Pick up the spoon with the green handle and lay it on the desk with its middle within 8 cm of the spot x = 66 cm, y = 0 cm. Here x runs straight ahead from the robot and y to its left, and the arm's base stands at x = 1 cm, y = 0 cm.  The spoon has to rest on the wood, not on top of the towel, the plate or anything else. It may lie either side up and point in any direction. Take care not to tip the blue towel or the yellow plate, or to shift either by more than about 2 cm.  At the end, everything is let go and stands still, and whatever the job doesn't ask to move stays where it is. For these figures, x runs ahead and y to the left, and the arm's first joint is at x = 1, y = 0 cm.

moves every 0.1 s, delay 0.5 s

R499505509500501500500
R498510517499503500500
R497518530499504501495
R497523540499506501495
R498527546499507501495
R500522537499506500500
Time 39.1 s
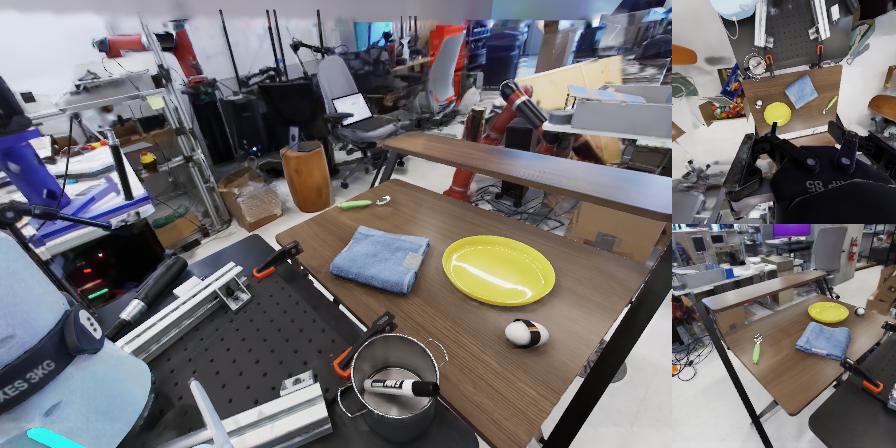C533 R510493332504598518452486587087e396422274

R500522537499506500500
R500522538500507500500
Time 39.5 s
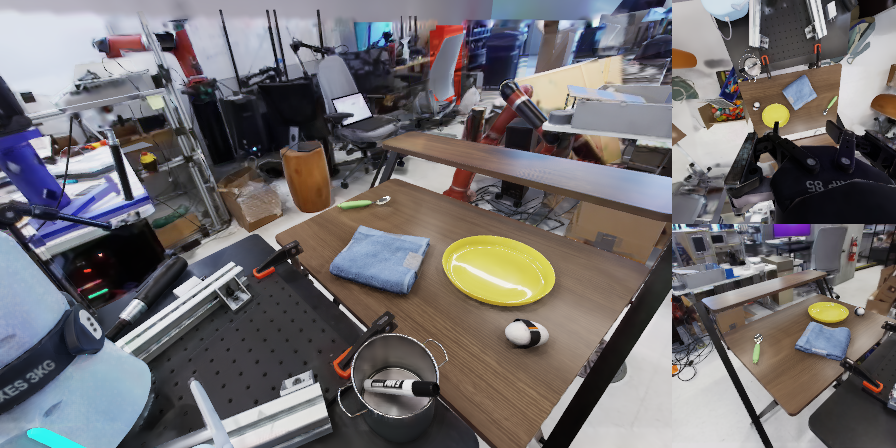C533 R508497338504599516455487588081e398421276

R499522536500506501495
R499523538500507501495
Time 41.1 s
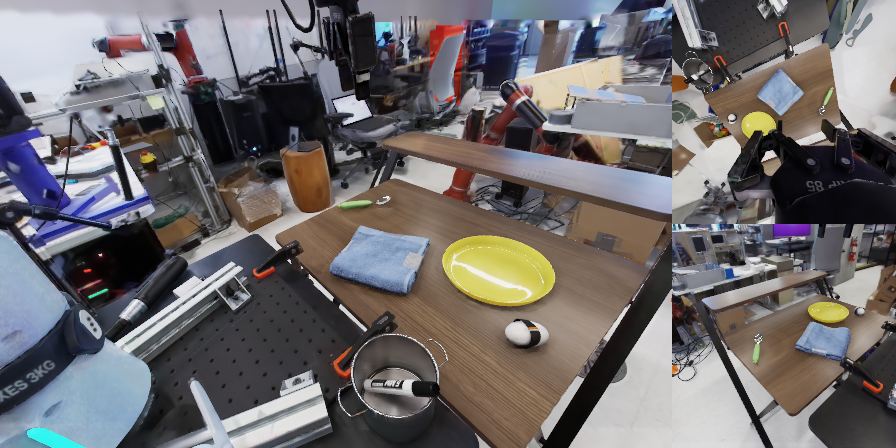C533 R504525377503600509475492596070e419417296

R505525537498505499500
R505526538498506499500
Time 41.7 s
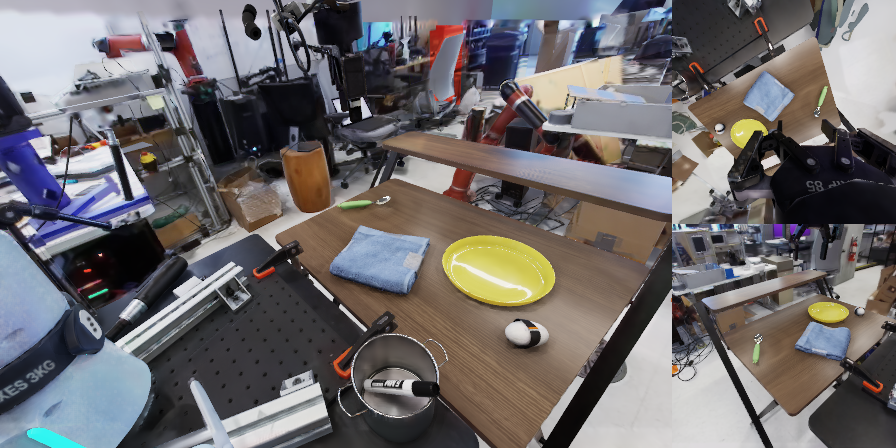C533 R502536392501600507482493598070e429420307

R504531540498506499500
R504526535498505499500
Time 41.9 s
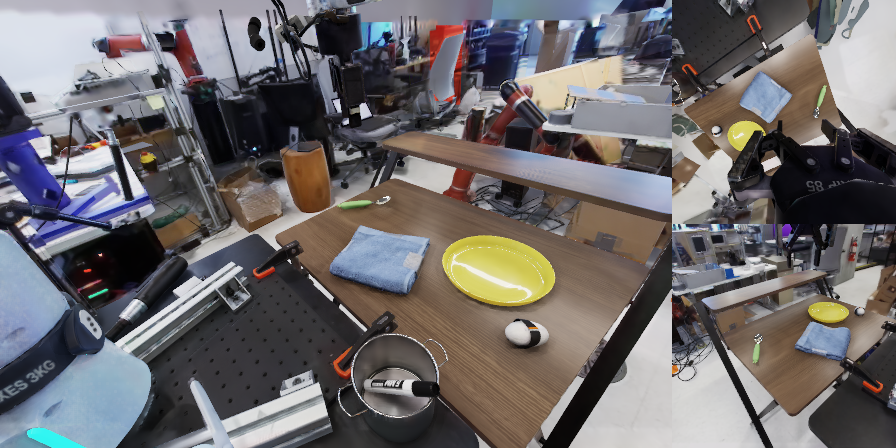C533 R501540396501600506485494599070e432421310

R504528536499505499500
R504530537499506499500
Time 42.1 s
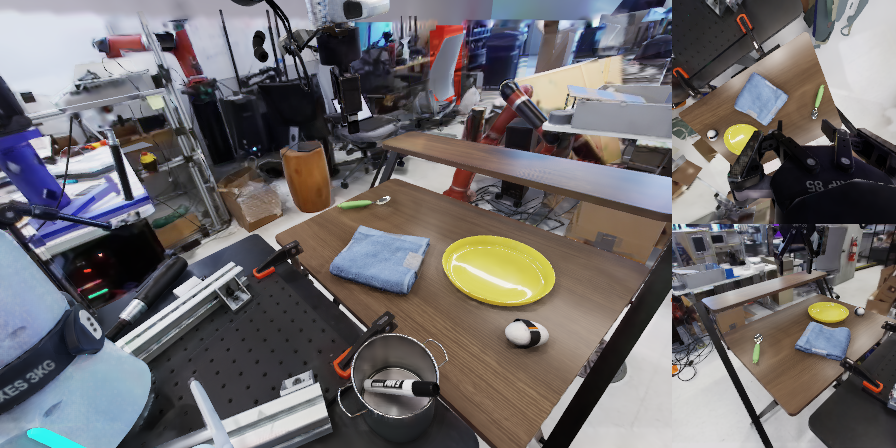C533 R501544401501600505488495599070e436423314

R505533538499507499500
R505528532499506499500
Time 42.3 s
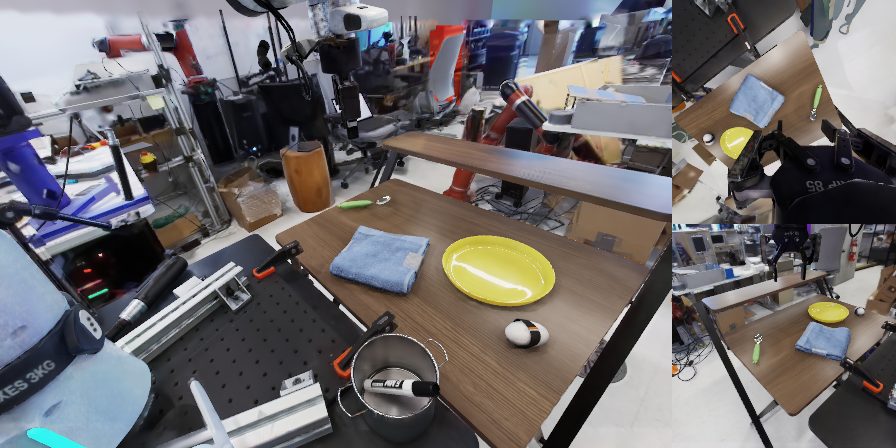C533 R500548405500600504490496599070e439425318

R506531532499505499500
R507534532498505498500
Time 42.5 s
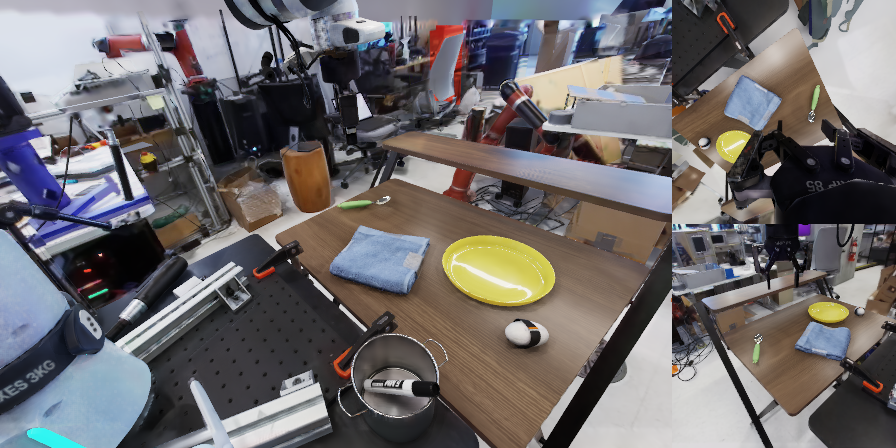C533 R500552409500600503493497600070e442428322

R507537534498506498500
R507531530499505498500
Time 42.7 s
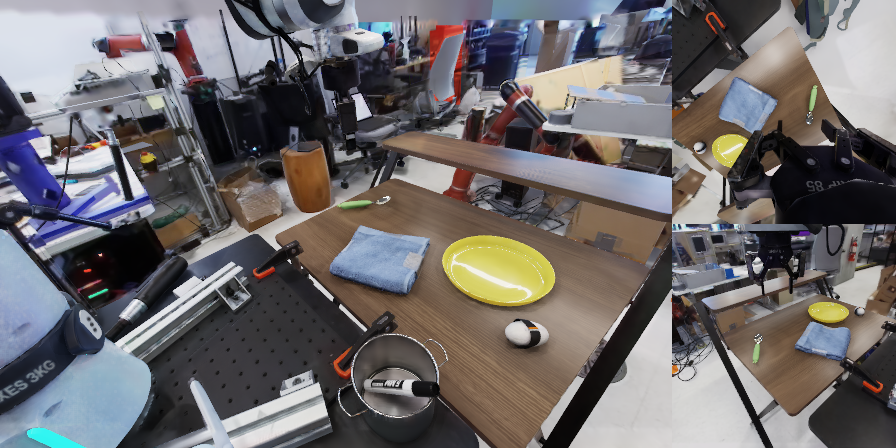C533 R499556414500600503495497600070e444431326

R507535529499504498500
R508535526499503498500
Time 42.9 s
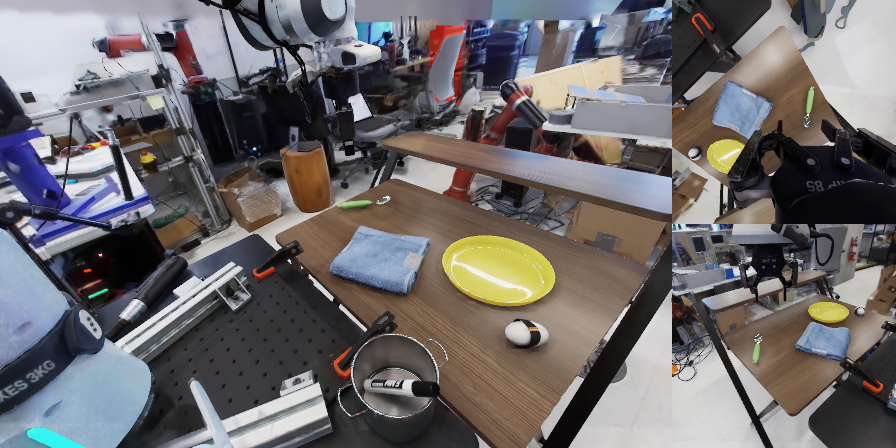C533 R498561418499600502498498600070e447434330

R508535524500503497500
R508533522500502497500
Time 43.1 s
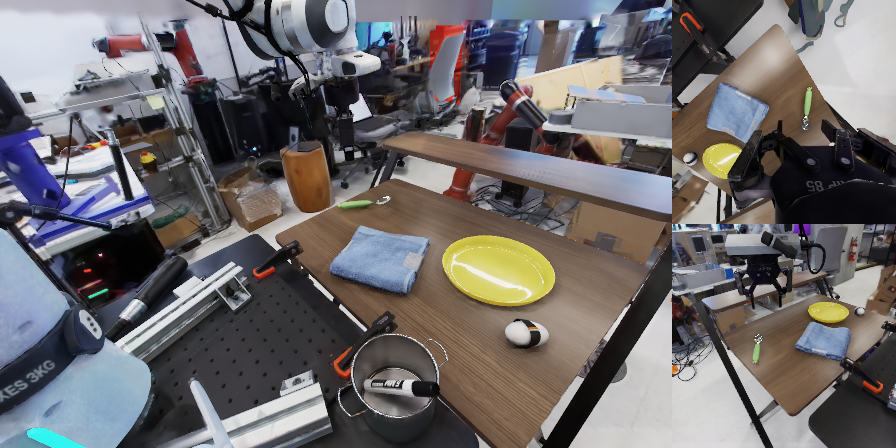C533 R498566421498600501500499600070e449437333

R508524518500502497500
R508520514500501497500
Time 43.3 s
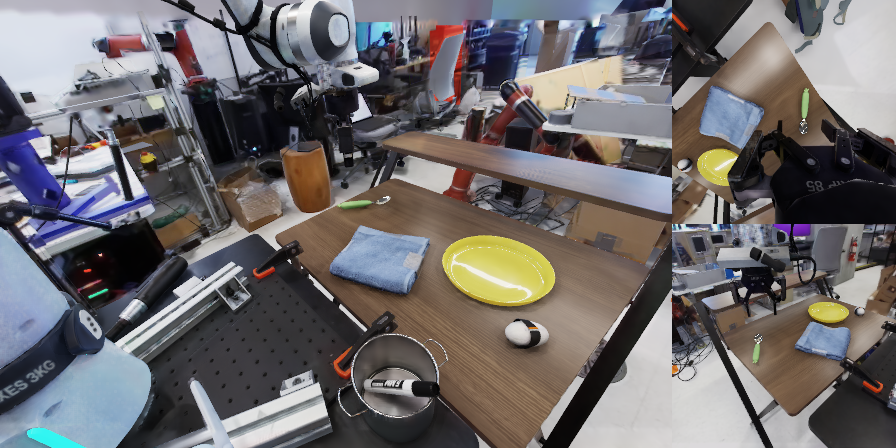C533 R498571425498600501502500600070e451441337

R509515511500501497500
R508514509500501497500
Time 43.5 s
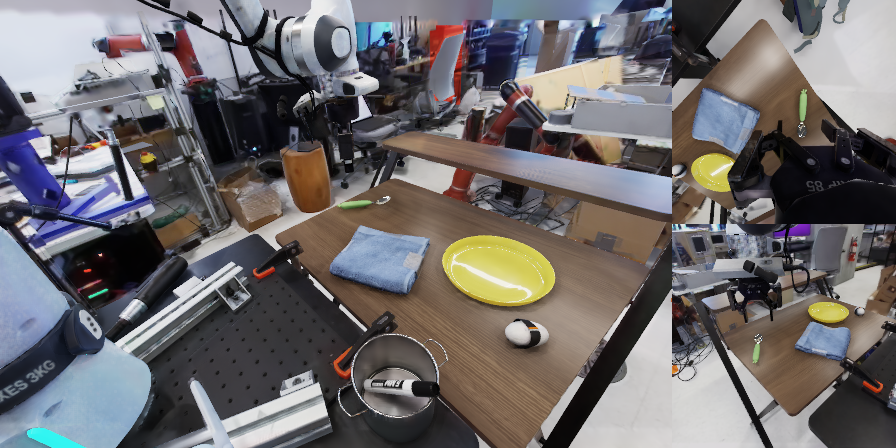C533 R498576428497600500503500600070e452445341

R508512508500501497500
R507511508500501497500
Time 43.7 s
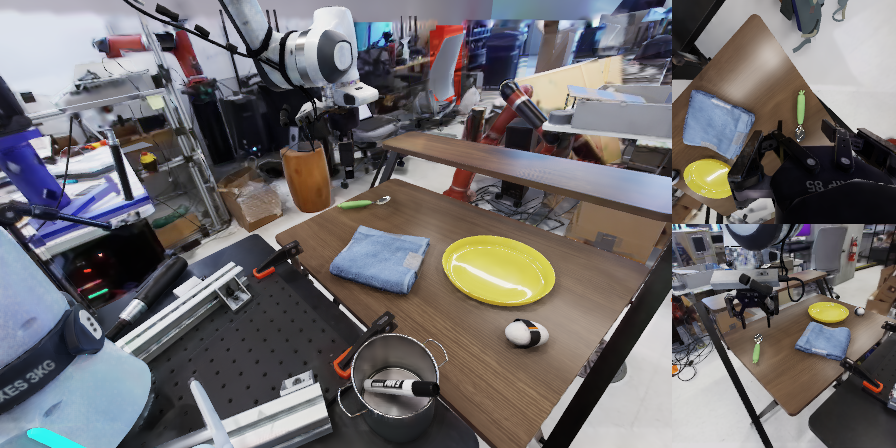C533 R497581430497600500504500600070e453448343

R507510508500501497500
R507510507500501497500
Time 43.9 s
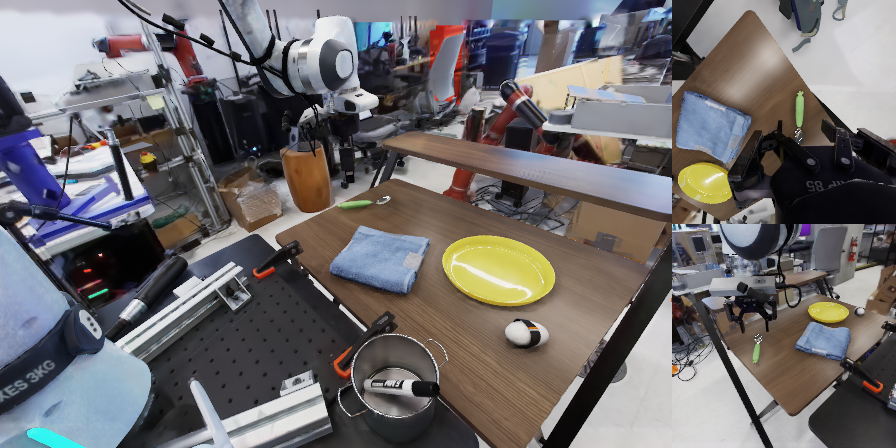C533 R497584431497600500504500600070e454451345

R507510507500501497500
R507508506500500497500
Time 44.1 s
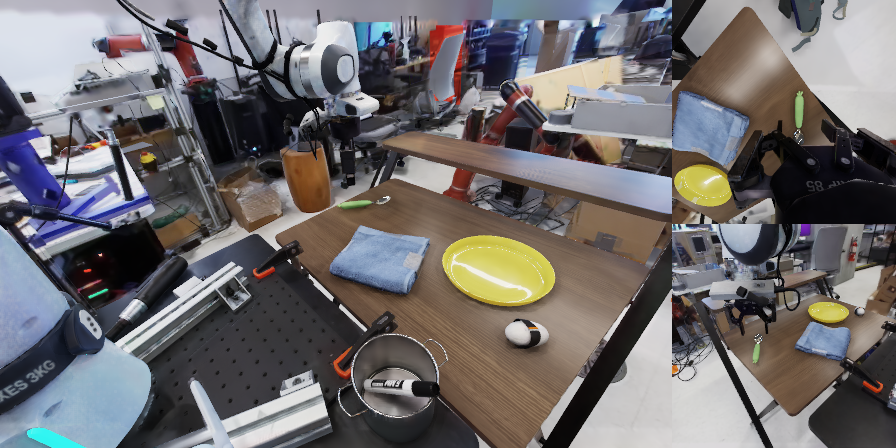C533 R498586432497600500504500600070e455452346

R507505506500500497500
R507502506500500496500
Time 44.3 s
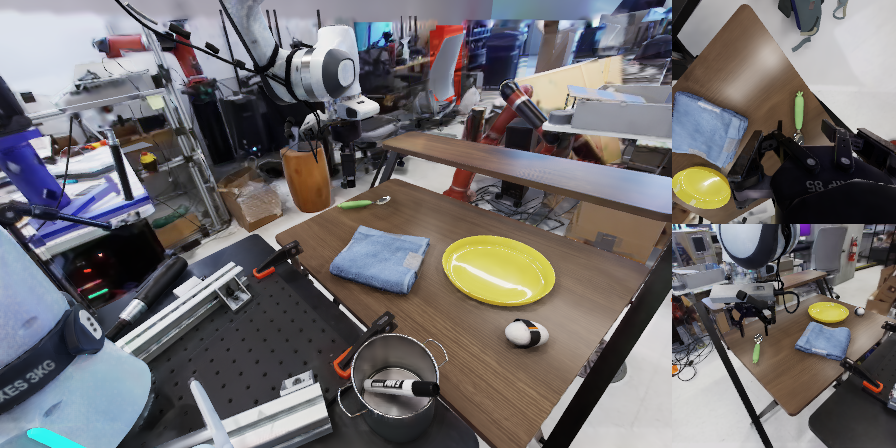C533 R498588432497600500504500600070e455453347

R507500505500500496500
R506500505500501497500
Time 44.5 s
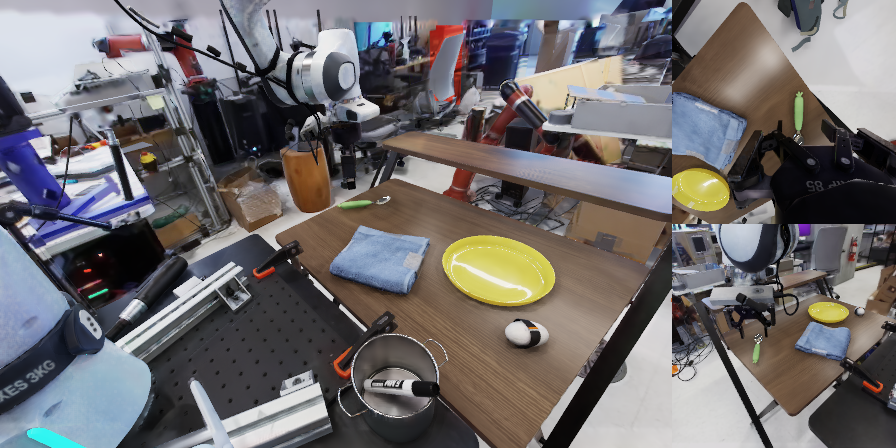C533 R498589432497600500505500600070e455454347

R506500504501501497500
R505500504
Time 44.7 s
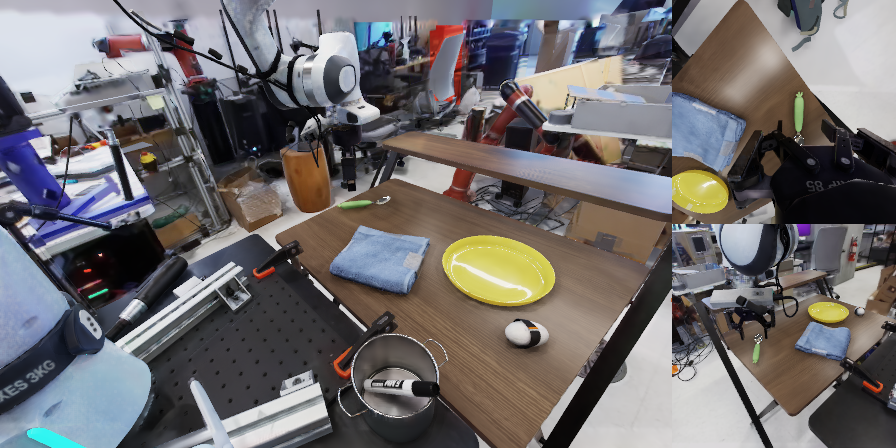C533 R498590433497600500505501600070e456455348

R504501502
R502501501
